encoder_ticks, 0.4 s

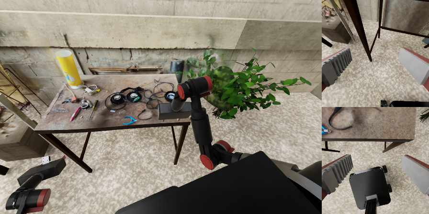R joints 135 -104 -97 -98 -17 125 16, 470 -223 147, 34 -8 -94, -26 -97 -1, 70. L joints -80 -87 103 -101 16 44 -21, 556 409 -46, 75 3 -66, 2 -100 -1, 70. Torso joints 615. Base. Head -20 48. Camera 107 -20 684, 63 -25 -74, -35 -94 2
3579,865,948,929,1849,3468,2233,70,1138,1054,3217,898,2230,2550,1811,70,615,0,0,2048,1821,2594

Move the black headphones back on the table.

3578,865,948,929,1849,3467,2233,70,1138,1054,3217,898,2230,2550,1811,70,615,19,0,2065,1821,2593
